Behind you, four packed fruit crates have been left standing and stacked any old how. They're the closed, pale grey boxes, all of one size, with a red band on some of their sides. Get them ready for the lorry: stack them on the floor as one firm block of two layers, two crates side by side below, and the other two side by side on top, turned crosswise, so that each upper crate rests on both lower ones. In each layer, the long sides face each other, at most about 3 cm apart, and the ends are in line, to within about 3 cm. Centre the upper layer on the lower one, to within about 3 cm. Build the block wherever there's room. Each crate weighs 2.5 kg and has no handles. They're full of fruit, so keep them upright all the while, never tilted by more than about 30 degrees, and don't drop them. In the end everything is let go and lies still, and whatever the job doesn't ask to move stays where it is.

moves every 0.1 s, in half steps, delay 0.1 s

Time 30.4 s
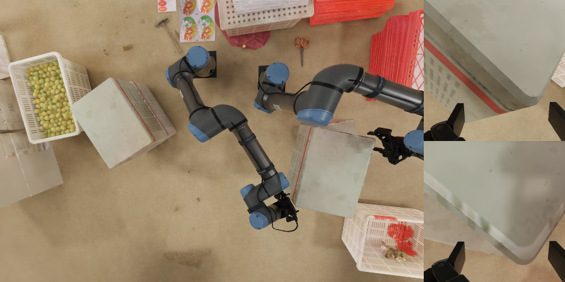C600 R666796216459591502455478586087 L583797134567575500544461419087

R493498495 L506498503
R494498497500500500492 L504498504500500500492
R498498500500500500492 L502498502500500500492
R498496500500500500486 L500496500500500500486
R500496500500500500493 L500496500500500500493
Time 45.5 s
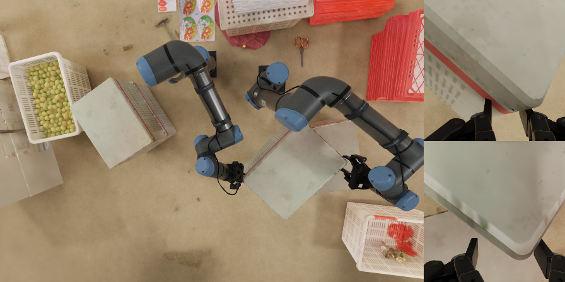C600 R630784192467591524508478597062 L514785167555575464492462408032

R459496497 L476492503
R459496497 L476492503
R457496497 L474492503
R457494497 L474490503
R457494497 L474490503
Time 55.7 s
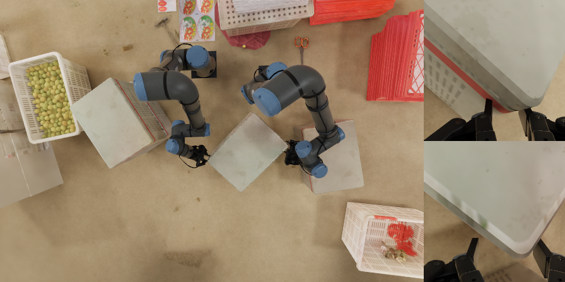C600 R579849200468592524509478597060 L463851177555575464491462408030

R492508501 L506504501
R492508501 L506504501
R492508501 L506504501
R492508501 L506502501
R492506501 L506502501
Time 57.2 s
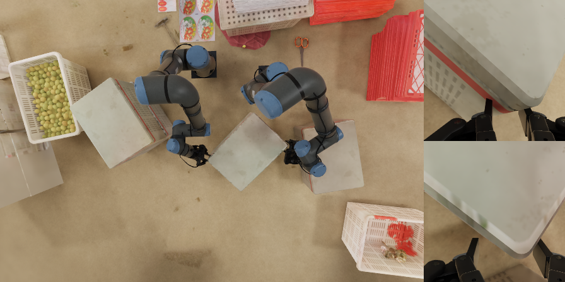C600 R579853200468592524509478597060 L463855177555575464491462408030

R492502501 L506498501
R492500501 L508496501
R492500501 L508496501
R492500501 L508496501
R492500501 L506496501
R492500501 L506496501
R492500501 L508496501
R492502501 L508498501
R492504501 L506500501
R492506501 L506502501
R492506501 L506502503
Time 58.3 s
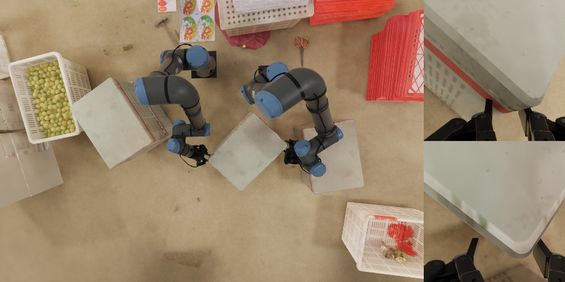C600 R580854200468592524509478597060 L463855177555575463491462408030

R492504501 L506502503
R490502501 L506502503
R490502501 L506502503
R490502501 L506502503
R490502501 L506502503
R490502501 L506502503
R490502501 L506502503
R490502501500500504528 L506502503500500500540
R490502501500500504528 L506500503500500500540
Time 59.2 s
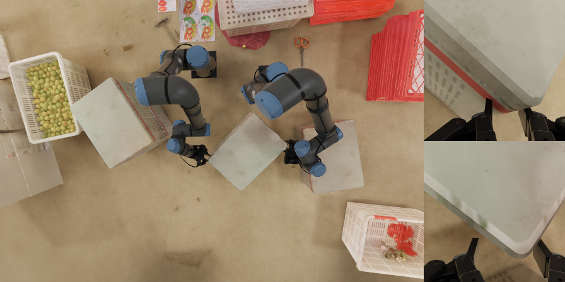C600 R580854200468592524509478597060 L463855177555575463491461408030

R490500501500500504528 L506500503500500500540
R498500502500500500518 L500498502500500500540
R498488502500500500505 L498484502500500500536
R500476502 L498468500500500500522
R500456500 L498448500500500500509
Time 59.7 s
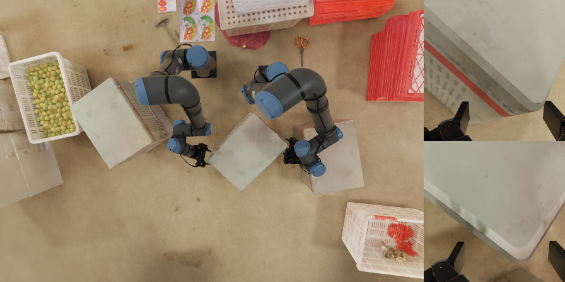C600 R578853201467591524510478597087 L464853178556575463491461408087

R502448498 L500436498
R502438498 L500426498
R502436500 L500422498
R502430500 L500416498
R502428500 L500412500
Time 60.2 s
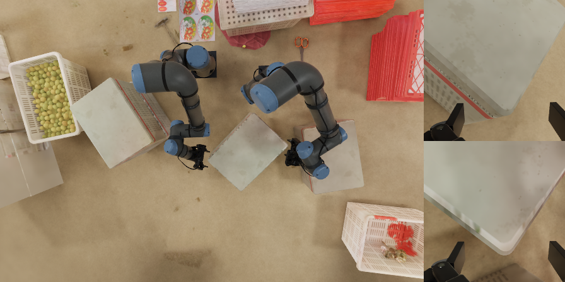C600 R578840201467591524510478597087 L464837178556575464491462408088

R502452498 L500442498
R502476498 L500474500
R500498500 L500500498
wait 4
R509498491
R531494468494496501500
R565488434490494499500
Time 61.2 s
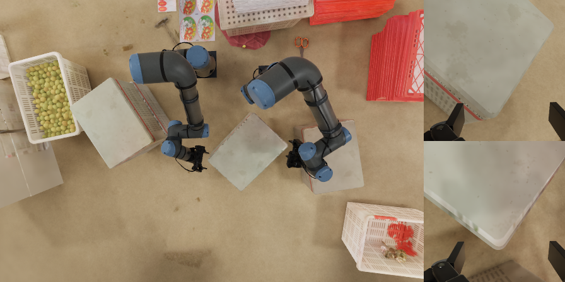C600 R580833199467591523509479597087 L464830177556575463491461408088

R604482402482490500500
R641478377478490499500
R674478366474486499500
R703480358472486497500
R728484361469484495500
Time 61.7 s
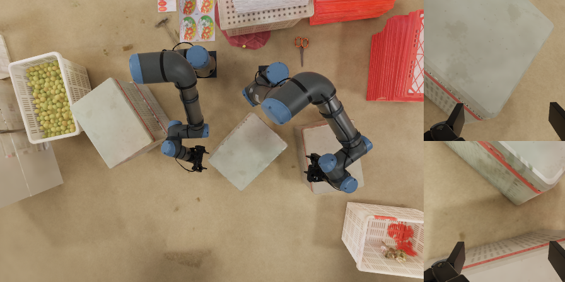C600 R612828172467594503500496600087 L464830177555575463491461408088

R747488371467486494500
R759492390467486492500
R764498410467486490500
R758502433468486487500
R744508454470488487500
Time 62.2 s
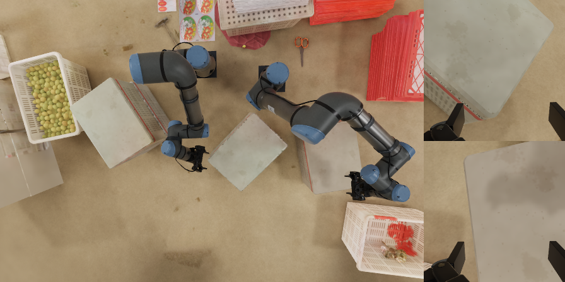C600 R669826148475594475490523597087 L464830177555575463491461408088

R723510475474490487500
R696512490477492489500
R661512500481494488500
R621510504485496492500
R573510506491496495500
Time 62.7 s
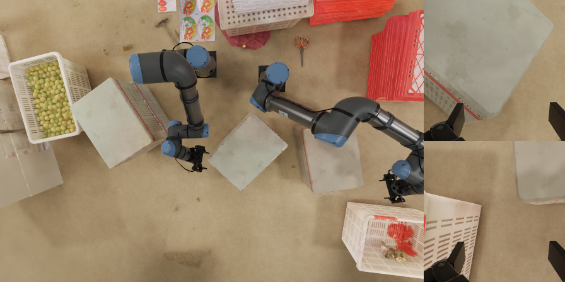C600 R710827145486590458488540591087 L464830177555575463491461408088

R533506504
R508506503
R502504500
R502504500
hold
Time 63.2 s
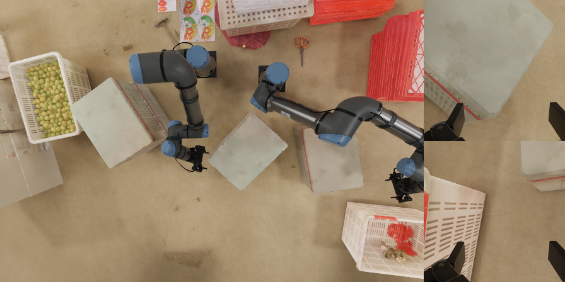C600 R714828145487589456487542590087 L464830177555575463491461408088

hold
hold
R499554512497506512500
R492664535487516542500
R485752560473520565500
R484726558469514560500
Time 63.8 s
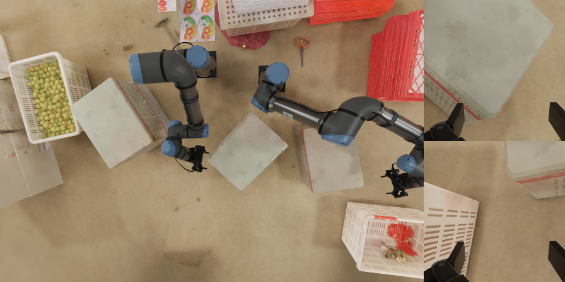C600 R713851150465581452484545588087 L464830177555575463491461408088

R490618533482506532500
R497532508493502509500
hold
hold
hold
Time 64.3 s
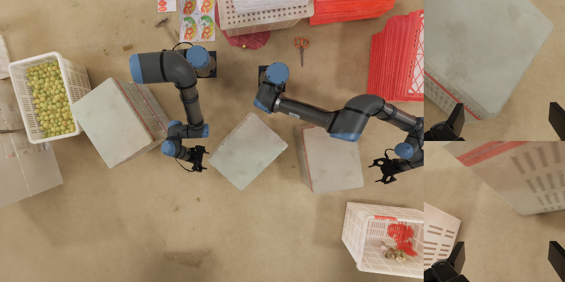C600 R712866154454571447480550584087 L464830177555575463491461408088

hold
R488500497500500500460
R475502493500500500460
R465498490500500500460
R466492488500500498460
R469492489500500498460
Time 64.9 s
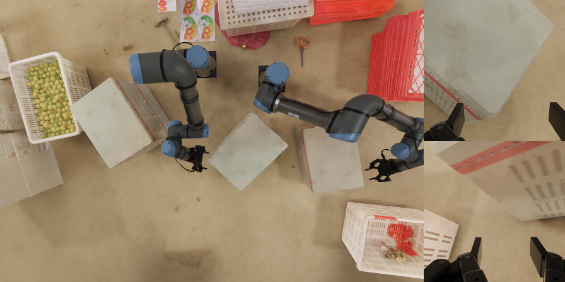C600 R707867153453571447479550584047 L464830177555575463491461408088

R469492489500500498460
R473492491500500500468
R477492497500496500484
R482492502500494500492
R484492500
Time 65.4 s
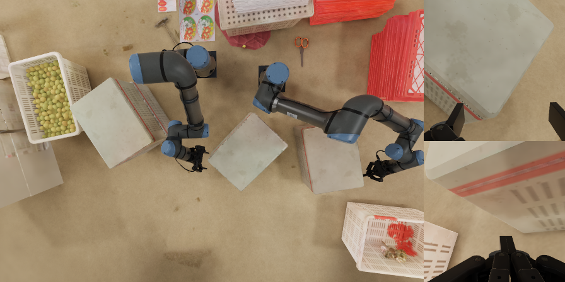C600 R701867152454571446478549584000 L464830177555575463491461408088

R489490495500500498500
R491494489500504498500
R488494487
R487496487500504498500
R487500489500504500500
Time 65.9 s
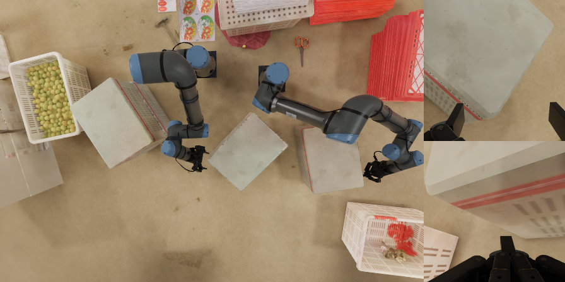C600 R698867151454571447479550584000 L464830177555575463491461408088

R485498488500506500500
R485498488
R480502486500506500500
R480504486500506500500
R480500482500508500500
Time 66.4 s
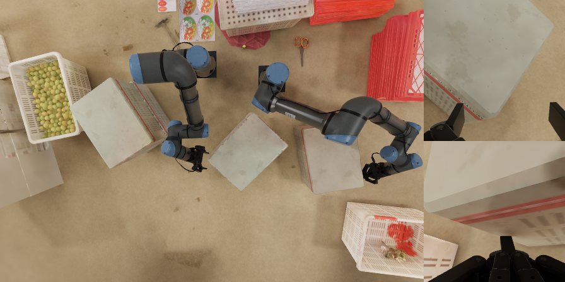C600 R694867148452571449483550585000 L464830177555575463491461408088

R478502484500508500500
R478502484500508500500
R474502483500508500500
R474502485500506500500
R474500485500506500500
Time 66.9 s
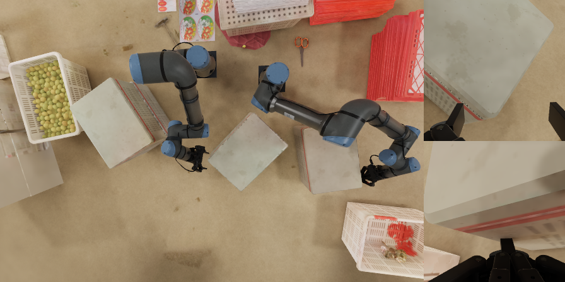C600 R691867146450571451487550586000 L464830177555575463491461408088

R468498482500510500500
R476494485500508500500
R478496486500508500500
R474500487500506500500
R472500487500508500500
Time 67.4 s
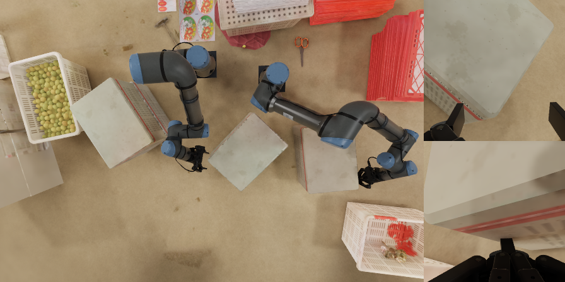C600 R686867142447571454492550586000 L464830177555575463491461408088

R472502487500508500500
R470496483500510500500
R460498480500512500500
R474496487500506500500
R457494479500512500500
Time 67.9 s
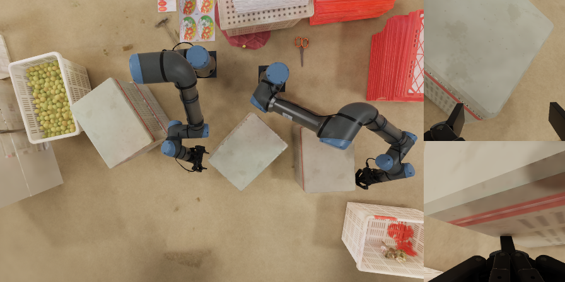C600 R681868140444571457496550587000 L464830177555575463491461408088

R470494485500508500500
R453492477500512500500
R475494489500506500500
R475494489500508500500
R475494489500508500500
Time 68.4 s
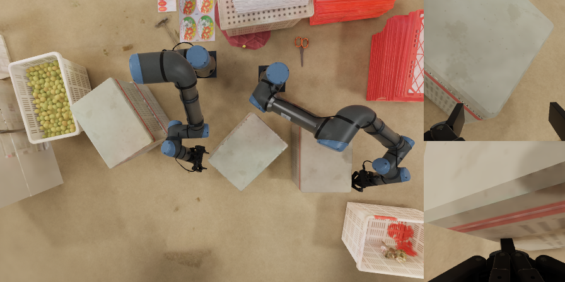C600 R675868138442571460501550587000 L464830177555575463491461408088

R475496489500508500500
R473500489500506500500
R471500489500508500500
R471500491500508500500
R473496491500508500500
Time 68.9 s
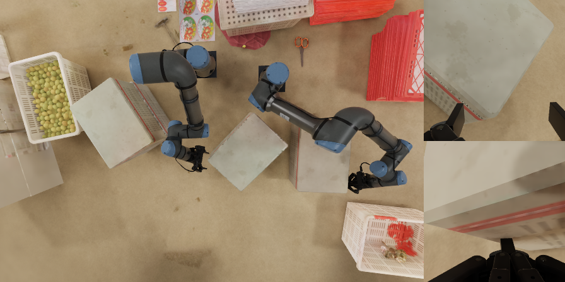C600 R670868136440571463506550586000 L464830177555575463491461408088

R475498491500508500500
R473498491500508500500
R473496491500508500500
R473498491500506500500
R471498491500508500500
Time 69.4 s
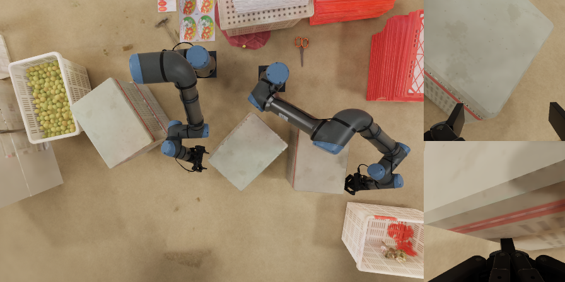C600 R665868134438571466510550586000 L464830177555575463491461408088

R473496493500508500500
R463496490500510500500
R473496493500506500500
R473496493500506500500
R471496493500506500500
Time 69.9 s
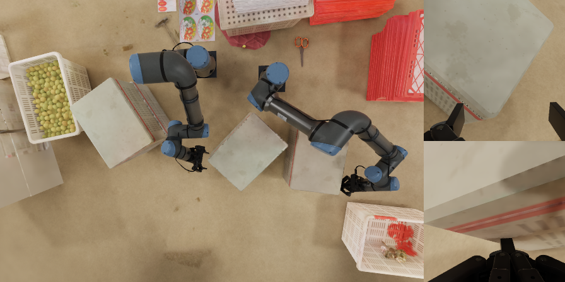C600 R660868133436571469514550585000 L464830177555575463491461408088

R469496493500508500500
R471496493500508500500
R475496495500508500500
R479494496
R485494496500504500500
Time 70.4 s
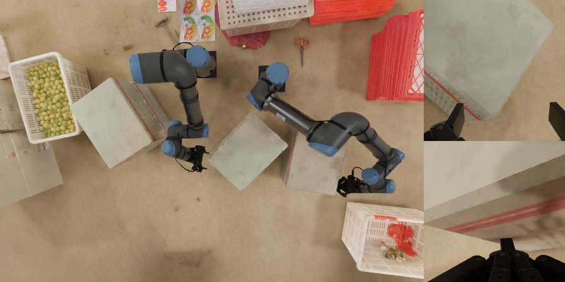C600 R655868132435571472519550584000 L464830177555575463491461408088

R486494498
R503482494
R519472492
R539456488500502500540
R547456491500502500540
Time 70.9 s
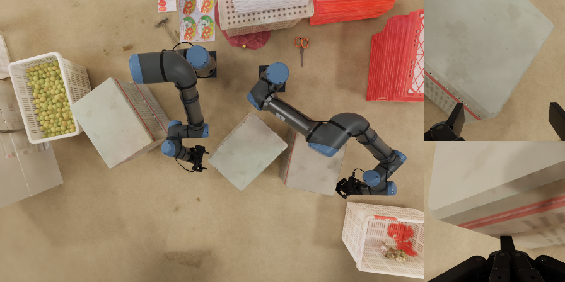C600 R656864130434571473520550584000 L464830177555575463491461408088

R536470494500500498540
R514488496500500498540
R500502500500500500540
R500494498500500500540
R500500500500500500536
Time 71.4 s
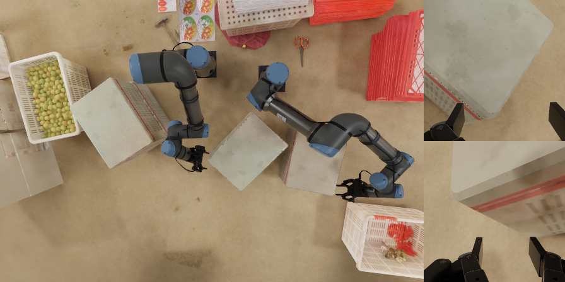C600 R661860130434571474520550584065 L464830177555575463491461408088

R500500500500500500522
R502496500500500500509
R502494500
hold
hold
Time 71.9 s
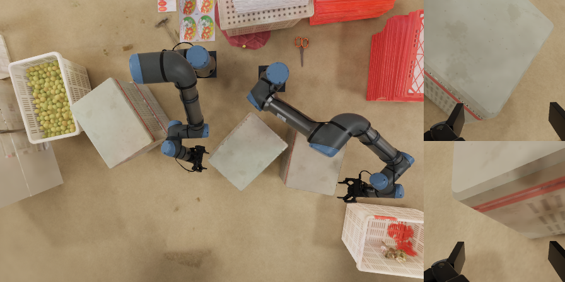C600 R661861130434571474520550584087 L464830177555575463491461408088

hold
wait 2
R514488498498500500460
R526476495498500498460
R542462493
R545458493498498498517
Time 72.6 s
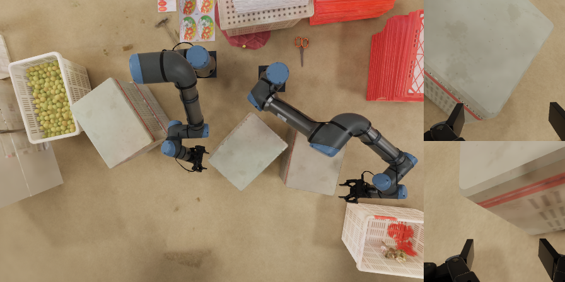C600 R664856129435571473520551584054 L464830177555575463491461408088

R534472496500498500534
R514490498500498500540
R500504500500500500528
R498504500500500500514
hold
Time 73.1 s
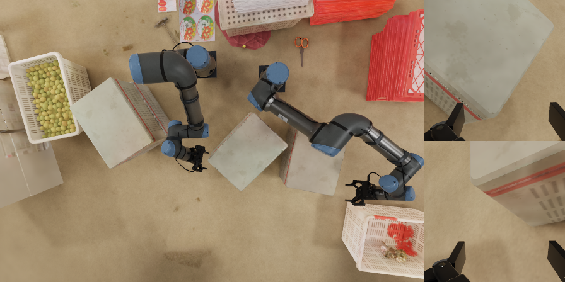C600 R669854129435571472520551584087 L464830177555575463491461408088

R500496498
hold
hold
hold
hold
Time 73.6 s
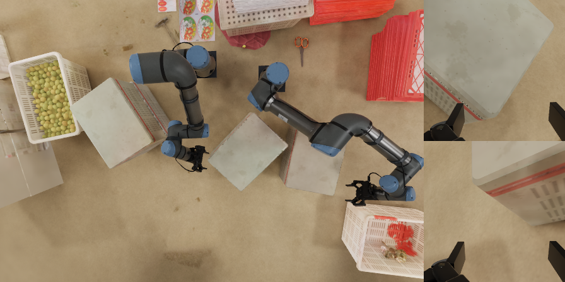C600 R669853128435571472520551584087 L464830177555575463491461408088

R501498506
R510490521504494498500
R523476546509488495500
R538458572515480492500
R543448594521476492500
R545442616523472491500
R541438634527466489500
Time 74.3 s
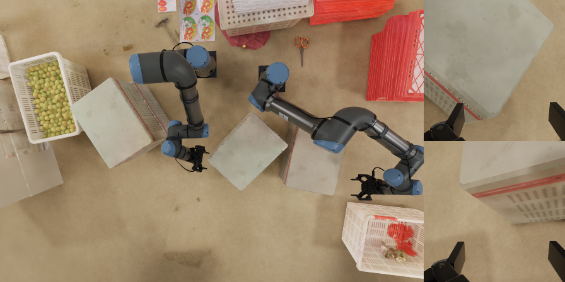C600 R675845144443577473509539592087 L464830177555575463491461408088

R533438651527462487500
R520440661531458486500
R507446666529458487500
R495452668529456487500
R482460665527456487500
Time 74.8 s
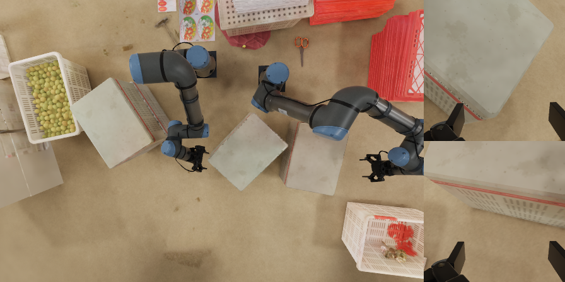C600 R679833180459588476482518597087 L464830177555575463491461408088

R475468656527456487500
R468478641523460489500
R466486623519464490500
R465492601515470490500
R473494578513476492500
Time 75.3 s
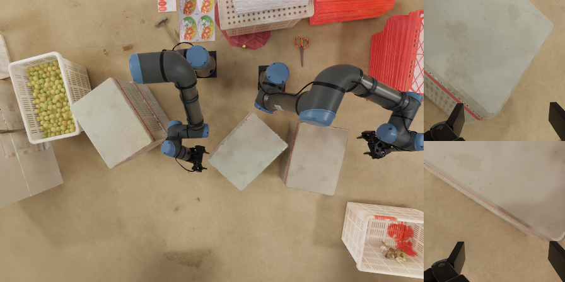C600 R672829210473595481455505589087 L464830177555575463491461408088

R483496548507486495500
R495498523504494498500
R499500506
hold
hold
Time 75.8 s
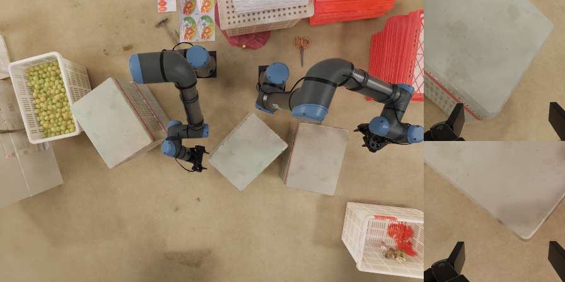C600 R669829216477596483449503586087 L464830177555575463491461408088

hold
R498522518502492500500
R488564552510478497500
R481580567512472497500
R487552546508482497500
R498516514502494498500
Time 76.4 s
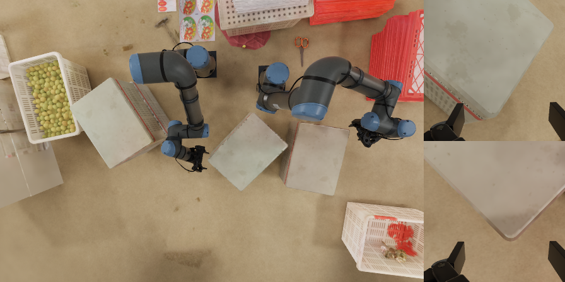C600 R667839225480597486439499579087 L464830177555575463491461408088

hold
hold
hold
hold
L509496493502498500500
L535486472504494502500
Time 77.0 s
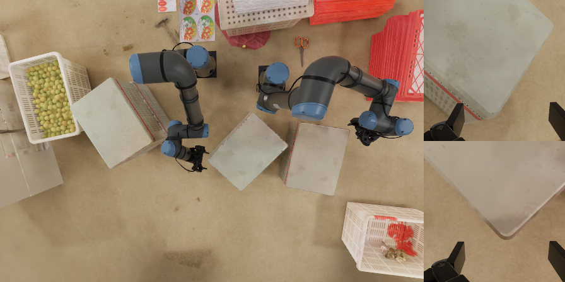C600 R667839225481597486439500579087 L464830177555575463491462408088

L578472445507490505500
L622456424509484509500
L660442418512482513500
L687428425512478515500
L705420441512478517500
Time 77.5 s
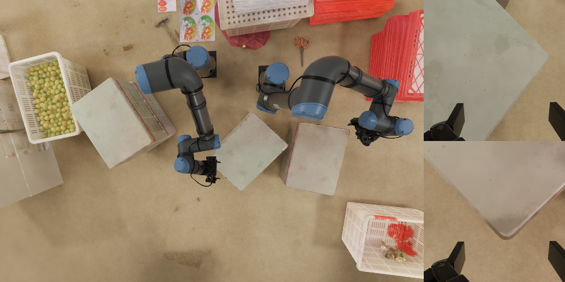C600 R667839225481597486439500579087 L491820162554581476505468405088

L707416462510476517500
L699418483508478517500
L675426502506480515500
L636440511503486512500
L586462510503490508500
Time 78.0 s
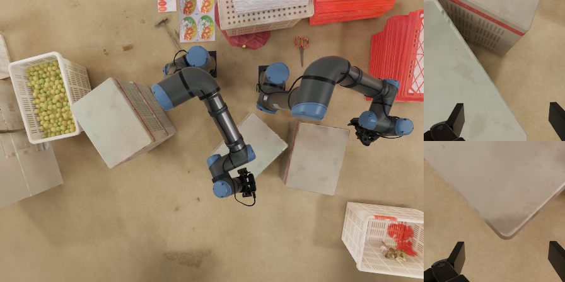C600 R667839225481597486439500579087 L533803159546588489524476406088

L539484506
L510496501
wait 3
L507502493
L528512479500496500500
L557528455502492500500
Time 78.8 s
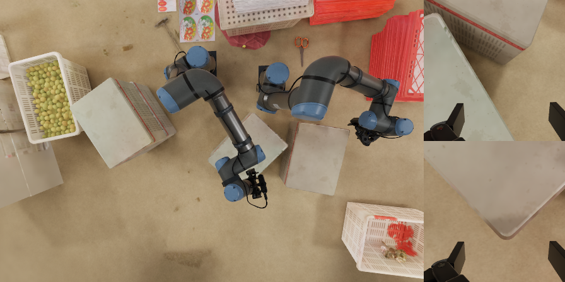C600 R667839225481597486439500579087 L539801158545589491526477406088

L586548438502488502500
L605566428504484502500
L616584426504482504500
L621598430504480504500
L618608442504482504500
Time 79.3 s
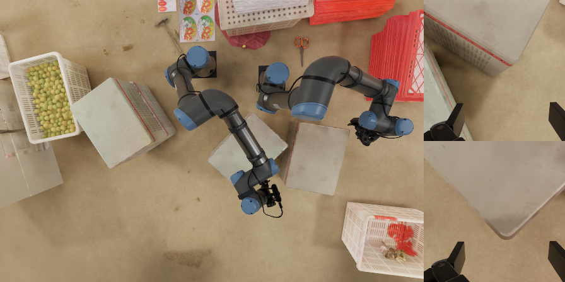C600 R667839225481597486439500579087 L561816143544590498538480410088

L606608456504482502500
L589600470504484502500
L568582480502488502500
L543554491502492502500
L520526496
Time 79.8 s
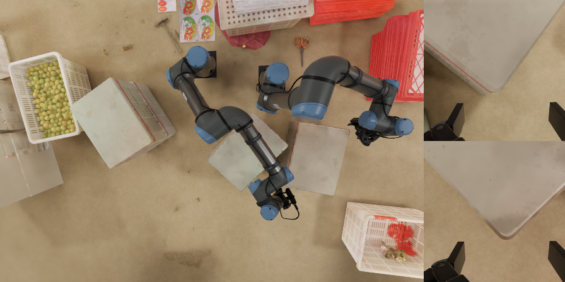C600 R667839225481597486439500579087 L580836136542590505548483414088

L506508499
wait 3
R500508502 L500510502
R498518502 L500520504
R498526504 L498532504502500502500
R498528504 L498532504
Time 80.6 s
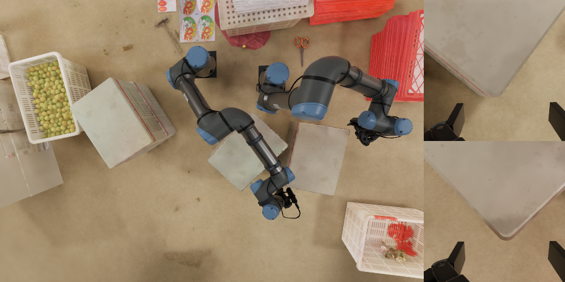C600 R667841225481597486439500579087 L580839136542591506549483414088

R500520504 L498522502
R500520502 L498522502502498502500
R500524502 L498524502
R500522502 L498522502
R500520502 L498520500502500502500
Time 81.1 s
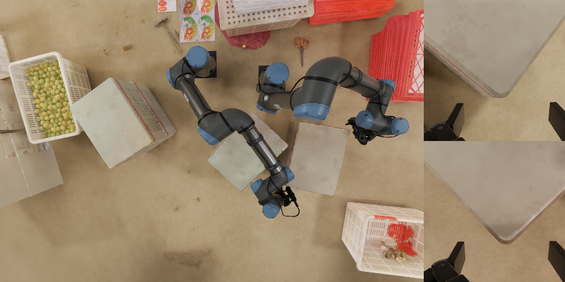C600 R667846225481597486439500579087 L580845136541591508550485414088

R502520502 L500522500
R500528502 L500532500504498502500
R500530502 L500532500
R500522502 L500524500
R500520500 L500518500502500502500
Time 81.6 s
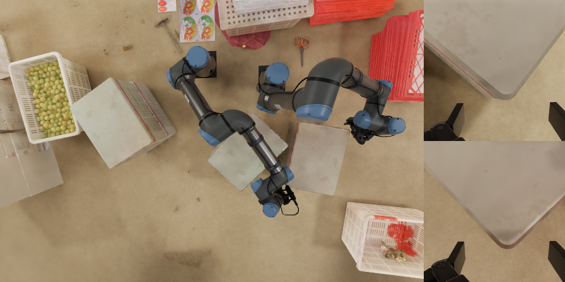C600 R667850225481597486439500579087 L580850136540591510550487415088

R498518498 L500522502
R496520498 L500524502
R493516495 L506518503502498502500
R491514493 L509516507
R489514493 L511514507
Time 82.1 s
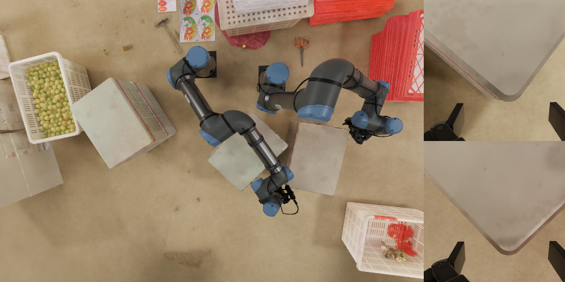C600 R666853224481597486439500579087 L581854137539591512551490415088

R493510495 L507508507
R493506495 L509502505
R491504493 L509502507
R493502495 L508496503
R493502495 L506498503
